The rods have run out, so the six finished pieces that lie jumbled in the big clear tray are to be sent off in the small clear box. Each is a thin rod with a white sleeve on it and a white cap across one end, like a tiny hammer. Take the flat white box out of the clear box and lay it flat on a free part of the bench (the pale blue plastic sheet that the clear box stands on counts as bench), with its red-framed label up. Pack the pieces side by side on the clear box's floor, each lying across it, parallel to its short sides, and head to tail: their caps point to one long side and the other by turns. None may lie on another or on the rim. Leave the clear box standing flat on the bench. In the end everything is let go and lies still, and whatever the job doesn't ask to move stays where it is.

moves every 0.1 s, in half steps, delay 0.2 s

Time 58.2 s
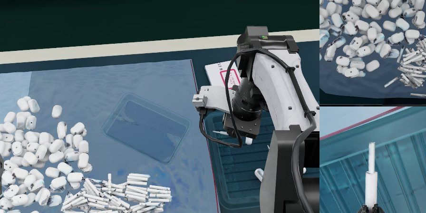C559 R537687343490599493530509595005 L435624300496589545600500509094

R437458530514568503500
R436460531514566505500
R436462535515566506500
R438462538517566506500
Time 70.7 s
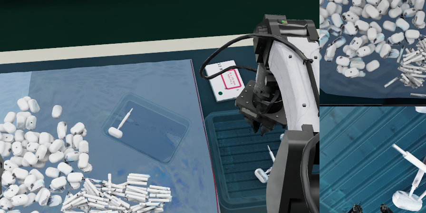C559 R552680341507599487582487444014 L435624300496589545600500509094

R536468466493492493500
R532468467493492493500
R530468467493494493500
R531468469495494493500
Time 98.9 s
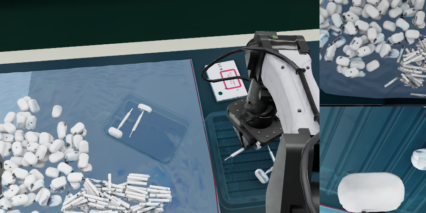C559 R543684335498599483554487417005 L435624300496589545600500509094

R443484544523480496500
R443494544520480498500
R430492553522474498500
R445496546518480498500
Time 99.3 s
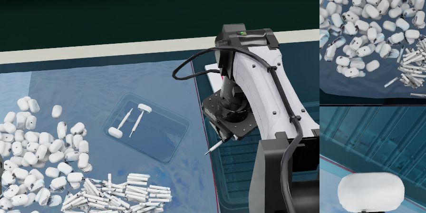C559 R532682338499599489563492423005 L435624300496589545600500509094

R439502546518476498500
R439504548518476498500
R428502555520470498500
R443500546518474498500
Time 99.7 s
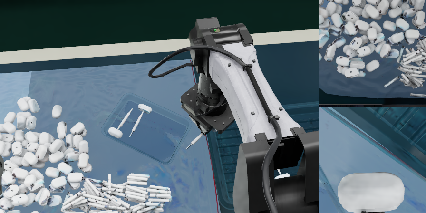C559 R522681343500600494570496429005 L435624300496589545600500509094

R443500542518474498500
R451498543516476498500
R449498547518476498500
R452500539516476498500
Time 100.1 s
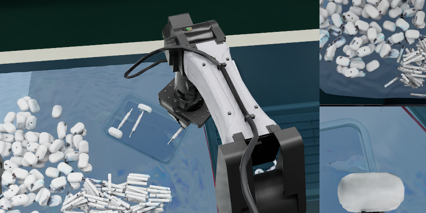C559 R512681347499600498577500436005 L435624300496589545600500509094

R461502526513480495500
R471500527513484495500
R477500526511486495500
R482500522511486495500
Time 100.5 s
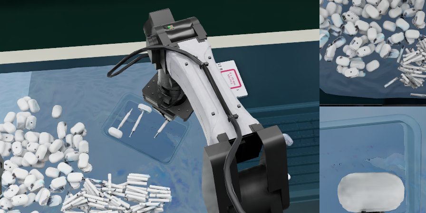C559 R505681351498600502582503443005 L435624300496589545600500509094

R484500518509488495500
R484500516507488495500
R482500518509488495500
R482500514507488495500
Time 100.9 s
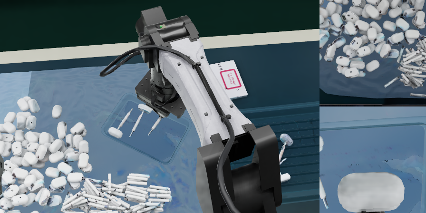C559 R501681353497600505584505445005 L435624300496589545600500509094

R489500509507488495500
R495500512507490495500
R499500510507492495500
R501500510507492495500
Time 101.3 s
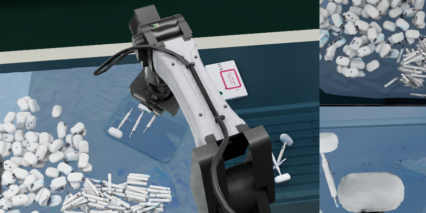C559 R499681354497600505585506447005 L435624300496589545600500509094

R501500510507492495500
R501500510507492495500
R499500510504494496500
R497500508504496496500
R497500508
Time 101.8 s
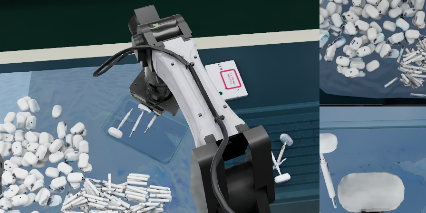C559 R499681354498600506586505449005 L435624300496589545600500509094

R497500506
R499500506
R499500506
R499500506
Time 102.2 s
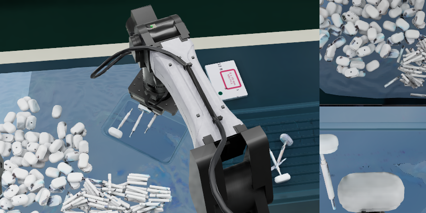C559 R499681354499600507587504451005 L435624300496589545600500509094

R499500506
R499500506
hold
hold
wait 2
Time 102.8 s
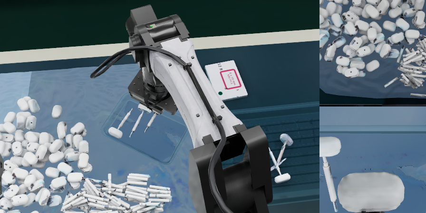C559 R499682355499600507587504451005 L435624300496589545600500509094

hold
R495516506502500502508
R491534513504498502500
R491554511
R494568501
R497570494494498499500
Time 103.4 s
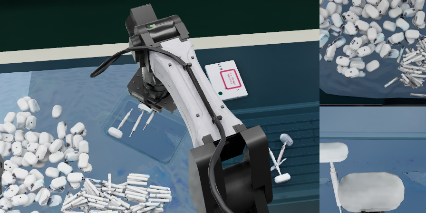C559 R498682357498599510587507451005 L435624300496589545600500509094

R495558493494498499500
R495546491
R497538488
R498536484494498499500
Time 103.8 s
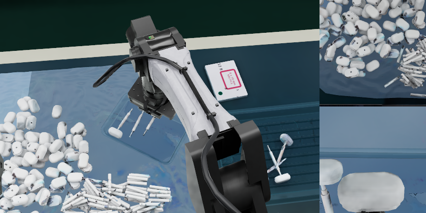C559 R498690358499600510587506451005 L435624300496589545600500509094

R498532484494498499500
R497524486494498499500
R500530480492498499500
R502532478490498499500
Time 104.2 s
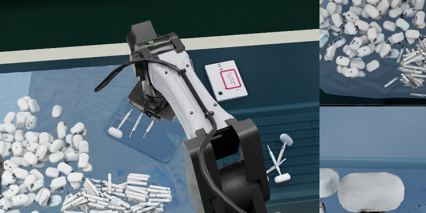C559 R498694358499600510587506451005 L435624300496589545600500509094

R503534476490498497500
R503534476490498499500
R503534476490498499500
R501532474488496499500
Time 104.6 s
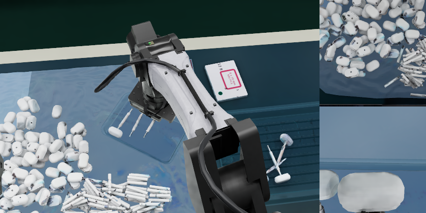C559 R498694358499599510587506451005 L435624300496589545600500509094

R501532474488496499500
R501530474488498499500
R501530474488498499500
R501528474488498499500
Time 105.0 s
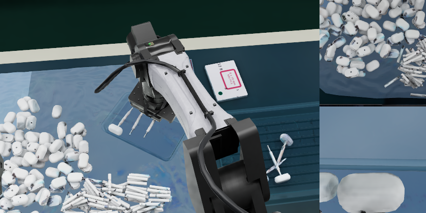C559 R498694358499599511587506451005 L435624300496589545600500509094

R501528476490498499500
R501528476490498499500
R501526476490498499500
R501526476488498499500
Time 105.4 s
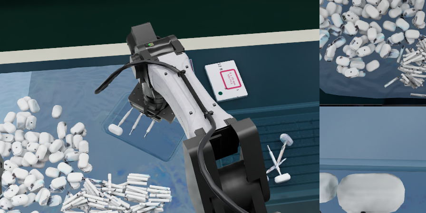C559 R498695358499599511587506451005 L435624300496589545600500509094

R501526476488498499500
R501526476488498499500
R501526476488498499500
R501526476488498499500
R501526476488498499500
R501526476488498499500
R501518476488498499500
R501510476488498499500
R501502476488498499500
R499494476488498499500
R499482476488498499500
R499468476488500499500
R499448476490500499500
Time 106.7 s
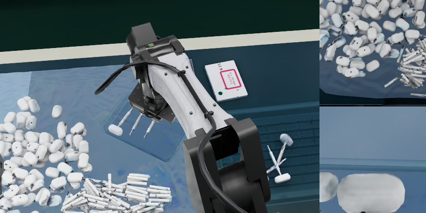C559 R498694358499599511587506452005 L435624300496589545600500509094

R498428478494500501500
R498436482
R498452482
R496462483
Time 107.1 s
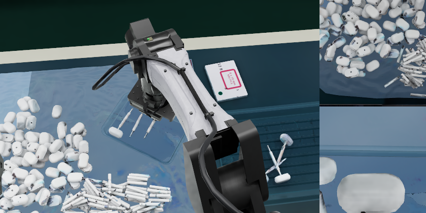C559 R498691356500600507587504452005 L435624300496589545600500509094

R495462487
R495462491
R493462493
R492466495
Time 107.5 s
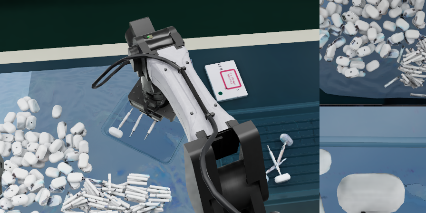C559 R499690355501600505588502452005 L435624300496589545600500509094

R494472495
R496478498
R498478500
R500478504
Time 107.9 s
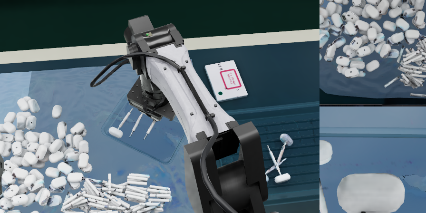C559 R498688354500600504588502452005 L435624300496589545600500509094

R500482504
R500488504
R500498504
R500504502
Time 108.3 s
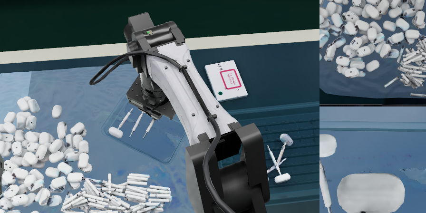C559 R498685354499600505588503452005 L435624300496589545600500509094

R500506502
R500506502
R500506502
R500506502
R500506502
R500506502
R500506502
R500506502
R501524506
R503542510498500502500
R503542510
R505556507
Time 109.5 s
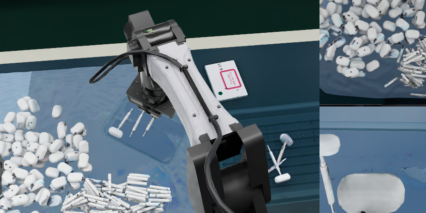C559 R498685354499600506588504452005 L435624300496589545600500509094

R506568501
R509572495492500497500
R509568495492500497500
R508562499
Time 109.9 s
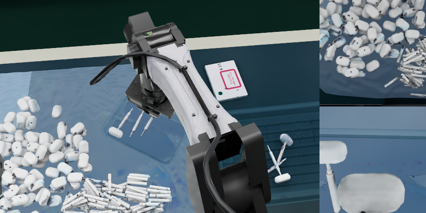C559 R497687355498600508588506452005 L435624300496589545600500509094

R508562499494500499500
R510562497492500497500
R510564497492500497500
R512564497492500497500
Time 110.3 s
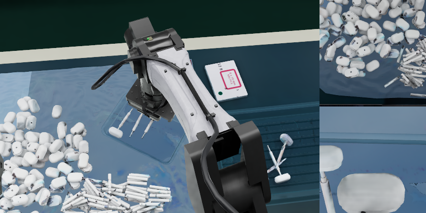C559 R497690356498600508588506452005 L435624300496589545600500509094

R513562495490500497500
R513558493490500497500
R513552491490500497500
R513548493492500497500
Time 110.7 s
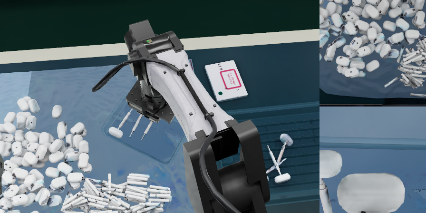C559 R497692356497600508588506452005 L435624300496589545600500509094

R513546493492500497500
R513546491492500497500
R513540493492500497500
R511528495494500497500
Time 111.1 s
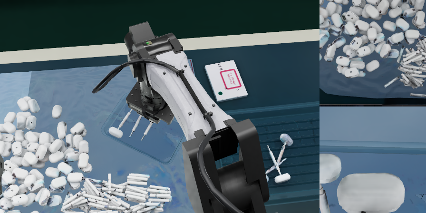C559 R497694356497600507587506452005 L435624300496589545600500509094

R508512501
R504502500
R504502500
R504502500
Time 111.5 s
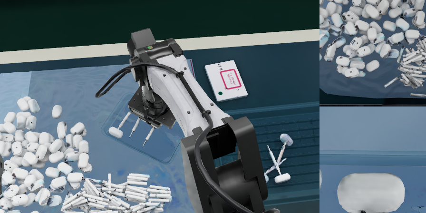C559 R498698355498600504587504451005 L435624300496589545600500509094

R504502500
R504502500
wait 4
R502502500500500498514
R502502500500500498508
hold
R498494500
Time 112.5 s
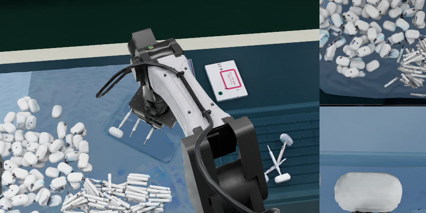C559 R498699355498600504588504452013 L435624300496589545600500509094

R496494500
R498494500
R498494500
R498494500
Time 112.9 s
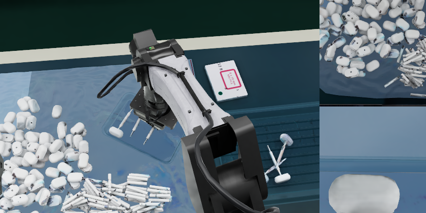C559 R498699355498600503587503452014 L435624300496589545600500509094

R498494500
R498494500
R500494500
R502494502
R502494502
R502494502
R502494502
R502494502
R502496502
R500496500
R500496500
R500496500
R500496500
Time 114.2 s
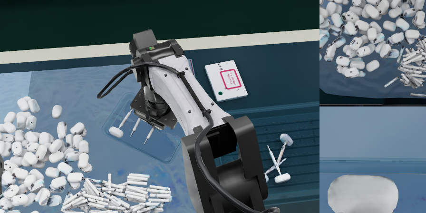C559 R499699355499600504587503452014 L435624300496589545600500509094

R498496500
R498470500
R498446500
R515406496498500502500
R527372493498500504500
R550390481493498505500
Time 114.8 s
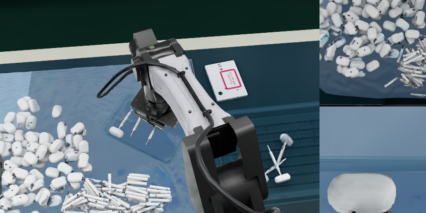C559 R499697355500600504587502452014 L435624300496589545600500509094

R580418468489498505500
R595442462487496505500
R568466465487496505500
R560480466487494507500
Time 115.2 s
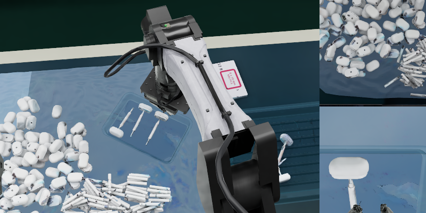C559 R507683356500600505587503451014 L435624300496589545600500509094

R558486468489492509500
R568484463489490509500
R553478475493492511500
R556474482497494512500
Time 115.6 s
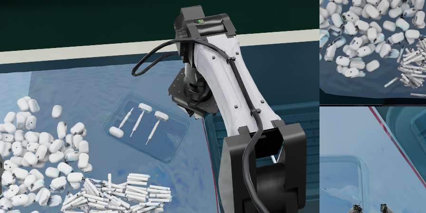C559 R520682352501600500587499451014 L435624300496589545600500509094

R554476480495492512500
R563480472493492511500
R549480477495494512500
R553480473495494514500
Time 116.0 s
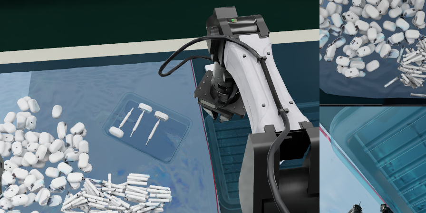C559 R532681350502600498587498452014 L435624300496589545600500509094

R553478471495492514500
R561478470493492513500
R549478473493494513500
R549480471493494513500
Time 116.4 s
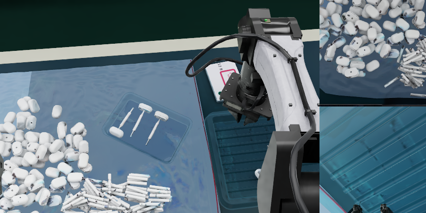C559 R544680348501600496588497452014 L435624300496589545600500509094

R543478472493492513500
R541478474493492513500
R539478476495494512500
R526478483497494512500
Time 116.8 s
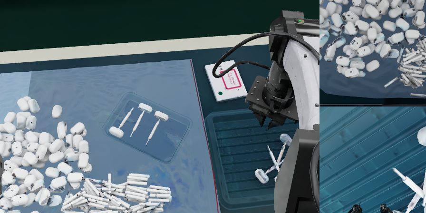C559 R556680345500600493588496453014 L435624300496589545600500509094

R515478490499494512500
R511476491499494512500
R509476493499496512500
R509478493499496512500
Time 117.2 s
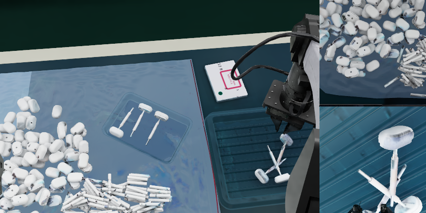C559 R562680342500600491589496454014 L435624300496589545600500509094

R507482493499498512500
R505486492497498512500
R507486495499498510500
R502488496499498510500
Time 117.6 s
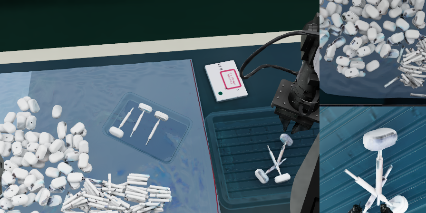C559 R566678342499600491589497455014 L435624300496589545600500509094

R496492496497498510500
R492492495497498510500
R492492497497498510500
R492492497497498510500
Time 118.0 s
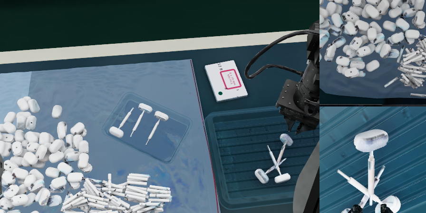C559 R567678341499600491589497455014 L435624300496589545600500509094

R492492497497500510500
R492498497497500510500
R492506495497500510500
R492510497497500508500
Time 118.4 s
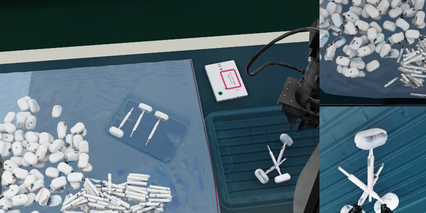C559 R568676342499600492590497456014 L435624300496589545600500509094

R492510499
R496508500
R498504502
R500502500
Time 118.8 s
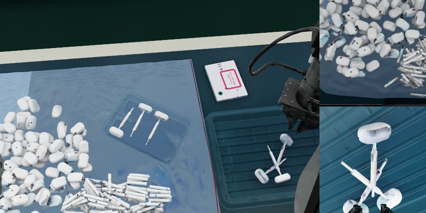C559 R567676341495599490590500456014 L435624300496589545600500509094

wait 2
R502524504500500500509
R503546506502500500509
R502568502500502500505
R502578502498502502500
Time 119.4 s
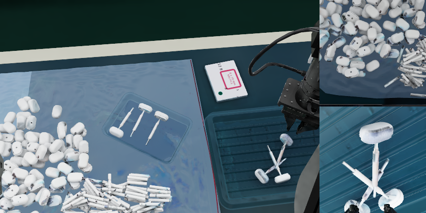C559 R566677341495599490590500456020 L435624300496589545600500509094

R505570509
R505556513
R505546509504502498500
R503538506
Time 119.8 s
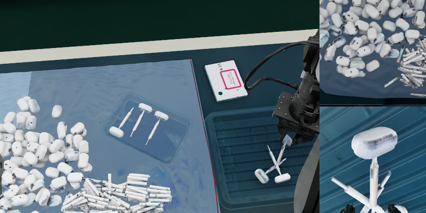C559 R566687339493599486590500455022 L435624300496589545600500509094

R504536504
R502534502
R502526504
R502522504502500498500
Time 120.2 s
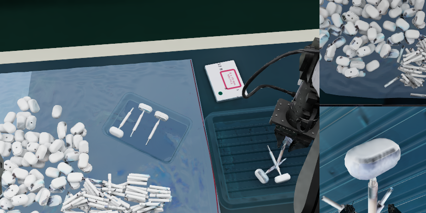C559 R566692338493599485589500455022 L435624300496589545600500509094

R500522500
R498522498500502500500
R500522496
R500516500
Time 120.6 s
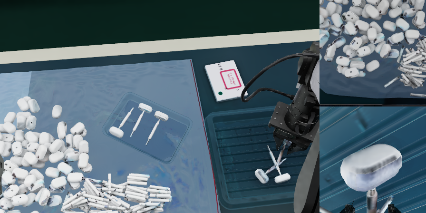C559 R566694338493599485589500455022 L435624300496589545600500509094

R502514502
R502512502
R500512502
R500512502
R500510502
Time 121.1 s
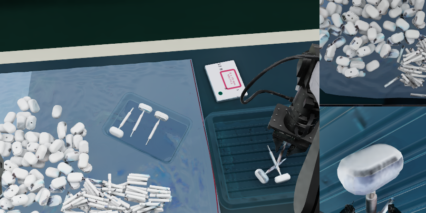C559 R566695337493599485589500455022 L435624300496589545600500509094

R502506502
hold
hold
hold
